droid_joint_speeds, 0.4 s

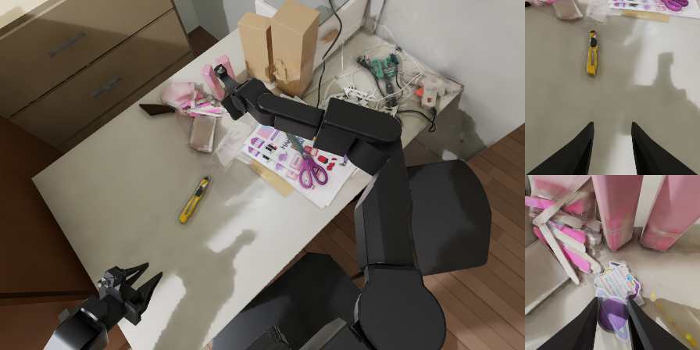R joints -78 43 73 -77 -76 -27 61, 747 -296 44, 60 5 -80, 8 -100 0, 29. L joints 76 -64 -72 124 89 -9 -46, 469 129 97, 30 -73 -61, -93 -37 0, 38. Torso joints 220. Base. Camera 260 -96 722, 34 -17 -92, -62 -78 -9

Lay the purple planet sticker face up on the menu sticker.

[0.00, -0.10, 0.00, 0.21, 0.00, 0.11, -0.05, 0.76, 0.00, 0.00, 0.00, 0.00, 0.00, 0.00, 0.00, 0.62, 0.000, 0.000, 0.000, 0.000]
